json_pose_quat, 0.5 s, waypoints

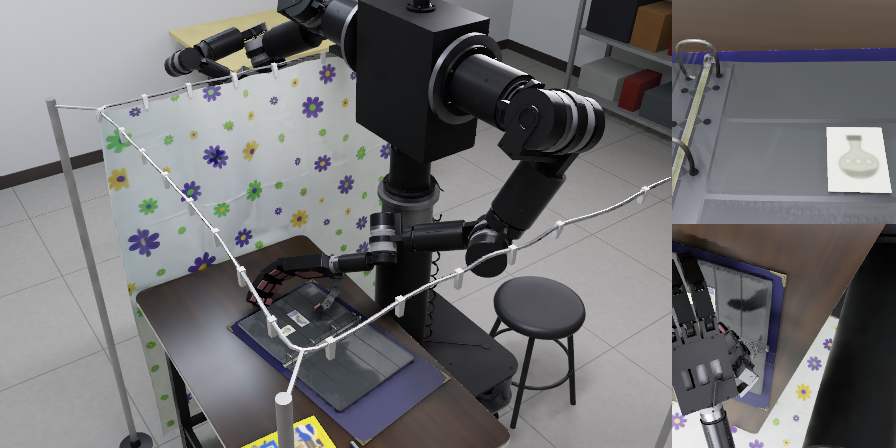R 171 -556 351, -1 -2 -100, -66 75 -1, 117, tips -37 85 167, 69 210 227, 65 238 202, 64 257 169. L 353 -11 52, -13 -24 -96, -95 31 5, 117, tips -31 -93 163, 57 -216 210, 49 -244 186, 45 -261 153. Camera 1128 1295 1386, -46 -68 -56, -83 56 0
{"right": {"position": [0.171, -0.556, 0.351], "rotation": [0.010, 0.352, -0.936, 0.007], "gripper": 0.117, "thumb": [-0.037, 0.085, 0.167], "index": [0.069, 0.210, 0.227], "middle": [0.065, 0.238, 0.202], "ring": [0.064, 0.257, 0.169]}, "left": {"position": [0.353, -0.011, 0.052], "rotation": [0.127, 0.585, -0.798, 0.060], "gripper": 0.117, "thumb": [-0.031, -0.093, 0.163], "index": [0.057, -0.216, 0.210], "middle": [0.049, -0.244, 0.186], "ring": [0.045, -0.261, 0.153]}}

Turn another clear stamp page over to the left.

{"right": {"index": [0.068, 0.210, 0.227], "middle": [0.066, 0.238, 0.202], "ring": [0.063, 0.257, 0.169]}, "left": {"position": [0.351, -0.003, 0.056], "rotation": [0.128, 0.586, -0.798, 0.059], "index": [0.059, -0.216, 0.210], "middle": [0.048, -0.244, 0.186], "ring": [0.044, -0.261, 0.153]}}
